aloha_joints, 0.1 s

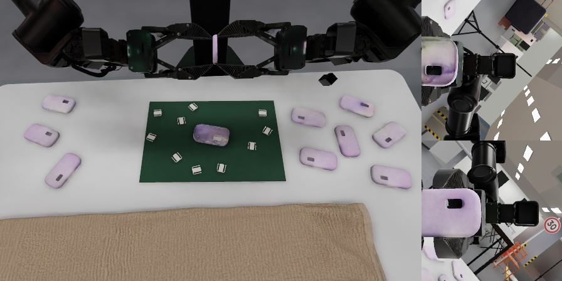R joints -15 -55 45 -109 -73 15 47, 316 -9 190, 3 100 1, 77 -2 -64, 46. L joints -45 62 -78 -107 85 5 -46, 328 6 203, -3 -100 -1, -76 2 65, 47. Camera 715 -23 559, -47 1 -88, 4 100 -1
[-0.779, 1.079, -1.359, -1.867, 1.481, 0.096, -0.809, 0.49, -0.268, -0.957, 0.789, -1.901, -1.277, 0.259, 0.812, 0.49]

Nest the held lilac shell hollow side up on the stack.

[-0.779, 1.079, -1.359, -1.869, 1.483, 0.096, -0.807, 0.41, -0.270, -0.957, 0.789, -1.901, -1.277, 0.261, 0.813, 0.63]
